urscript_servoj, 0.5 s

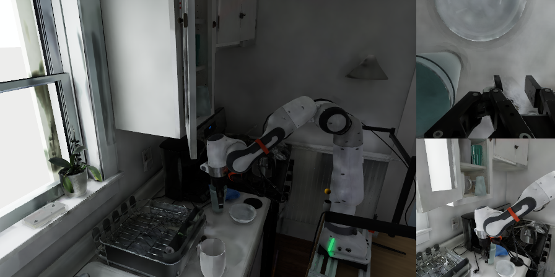R joints 13 7 13 -119 -5 123 -2, 491 236 121, -7 -7 -99, -52 85 -2, 34. Camera -2 1187 879, 47 -80 -37, -86 -51 0
servoj([0.2288, 0.1270, 0.2338, -2.0823, -0.0913, 2.1396, -0.0310])
rq_move(157)

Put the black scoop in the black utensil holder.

servoj([0.2290, 0.5056, 0.2237, -1.6154, -0.2030, 1.9486, -0.2766])
